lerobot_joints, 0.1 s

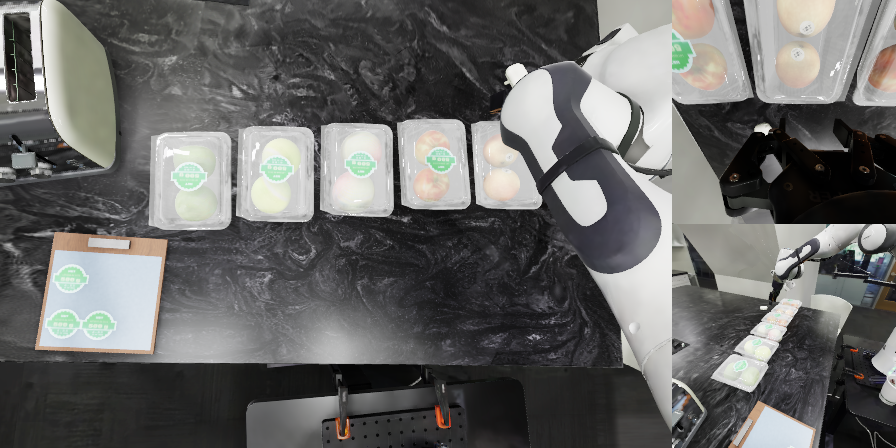R joints -11 36 -8 -91 13 143 -26, 734 -234 108, 29 -4 -96, 5 100 -3, 68. Camera 461 173 700, 12 -11 -99, -6 -99 11
{"j1.pos": -11.3, "j2.pos": 35.5, "j3.pos": -8.4, "j4.pos": -90.8, "j5.pos": 13.5, "j6.pos": 142.5, "j7.pos": -26.0, "grip.pos": 77}

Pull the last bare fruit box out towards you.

{"j1.pos": -13.9, "j2.pos": 37.9, "j3.pos": -6.4, "j4.pos": -86.8, "j5.pos": 15.7, "j6.pos": 142.4, "j7.pos": -29.1, "grip.pos": 78}
